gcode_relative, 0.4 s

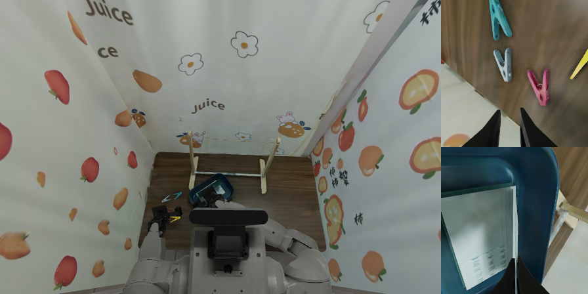R 412 102 89, 50 30 -82, 67 47 58, 2. L 317 336 93, 56 15 -82, -79 -22 -58, 18. Camera 45 13 1304, 47 2 -88, 2 -100 -1

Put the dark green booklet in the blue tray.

T1 G91 G1 X-0.1 Y0.5 Z0.2 A0.0 B0.0 C0.0 S0.0
T2 G91 G1 X0.0 Y0.0 Z0.0 A0.0 B0.0 C0.0 S19.1
